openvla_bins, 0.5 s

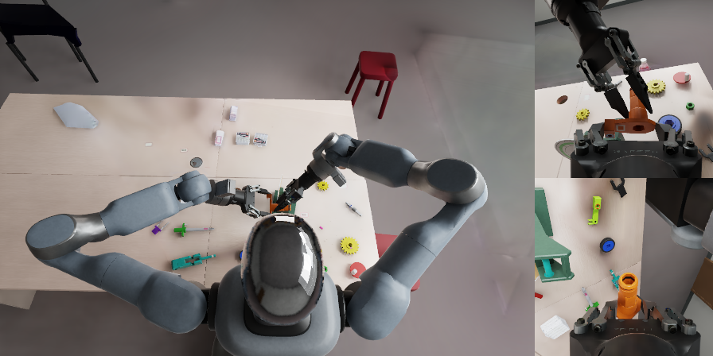R 32 100 1074, -68 64 35, -5 44 -90, 35. L 10 92 1081, 76 21 62, -1 95 -31, 68. Camera 1247, 1 -52 -85

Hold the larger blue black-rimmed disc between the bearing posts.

171 114 118 114 174 144 222 128 128 128 128 128 128 66
